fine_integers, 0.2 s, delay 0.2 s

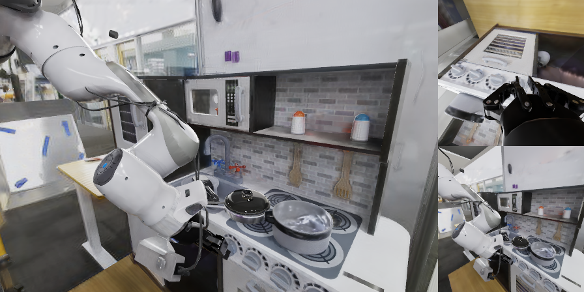R 538 -191 11, 57 -25 -79, 7 96 -26, 30. Camera 196 -467 405, 75 60 -27, 62 -78 -2
53798,-19121,1139,-141,25087,-3553,3023

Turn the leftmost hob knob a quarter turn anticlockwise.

53793,-19763,1378,-238,25025,-3708,3015
